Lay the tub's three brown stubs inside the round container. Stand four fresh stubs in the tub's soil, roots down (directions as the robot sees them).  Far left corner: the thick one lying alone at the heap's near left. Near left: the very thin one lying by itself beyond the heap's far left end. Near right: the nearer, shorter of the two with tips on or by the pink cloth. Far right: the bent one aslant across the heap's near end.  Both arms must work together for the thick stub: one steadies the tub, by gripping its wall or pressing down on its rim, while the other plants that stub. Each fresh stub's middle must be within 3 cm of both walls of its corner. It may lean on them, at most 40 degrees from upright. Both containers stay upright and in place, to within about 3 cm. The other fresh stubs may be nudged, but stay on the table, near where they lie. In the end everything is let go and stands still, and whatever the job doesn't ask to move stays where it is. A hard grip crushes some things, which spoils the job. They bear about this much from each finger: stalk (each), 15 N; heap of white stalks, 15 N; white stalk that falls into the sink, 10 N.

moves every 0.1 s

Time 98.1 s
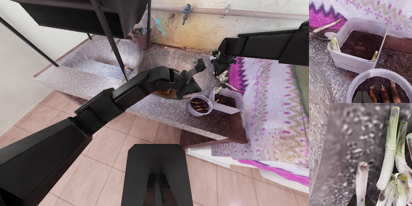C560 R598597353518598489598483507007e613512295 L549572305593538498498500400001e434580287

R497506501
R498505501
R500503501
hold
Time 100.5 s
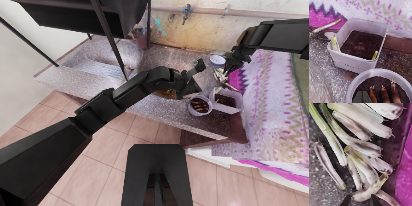C560 R606589350503599488593493463018e619508288 L549572305593538498498500400001e434580287

R511494495502509502500
R510495495502510502500
R511495494502510502500
R507496497502507502500
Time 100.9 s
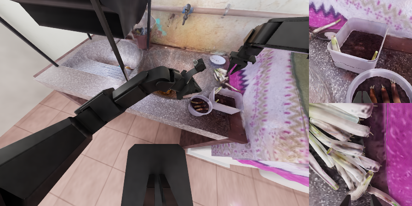C560 R609588349500600491587496451018e622508286 L549572305593538498498500400001e434580287

R505499496502508502500
R507502495502512502500
R507504493501510502500
R506503494500505502500
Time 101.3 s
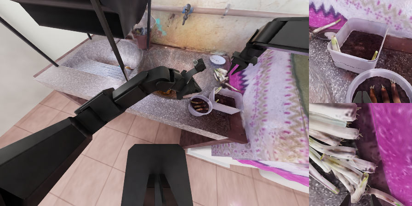C560 R611589348497600494580499440018e623509284 L549572305593538498498500400001e434580287

R503500497e506505494
R503499497
R504501497
R505500496 L500499500500500500504
